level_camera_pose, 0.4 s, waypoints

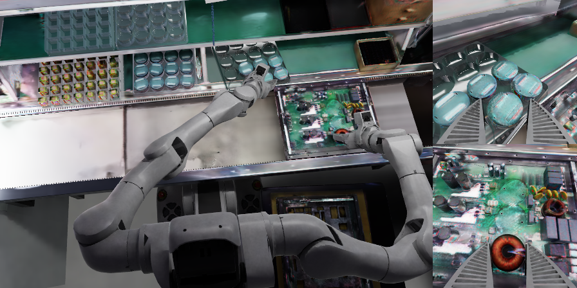R 480 1229 451, -8 91 42, 98 0 18, 57. L 184 1208 698, 36 67 65, 88 0 -48, 76. Camera 1252, -2 95 32, 100 2 0
R620807363492591542598500518057 L546802425536567565588500452076

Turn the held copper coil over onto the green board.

R619807363492591542598500519051 L546802425536567565588500452077
